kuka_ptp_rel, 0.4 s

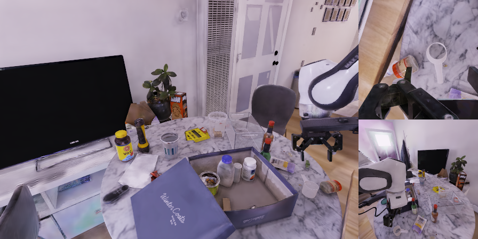R joints -19 -10 -2 -163 -2 139 47, 267 -104 158, -26 6 -96, 88 42 -21, 76. Camera 249 586 600, 65 -61 -45, -70 -71 -5

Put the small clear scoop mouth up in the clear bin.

PTP_REL {A1 -0.03, A2 4.87, A3 -0.24, A4 -0.66, A5 1.02, A6 5.89, A7 0.28}
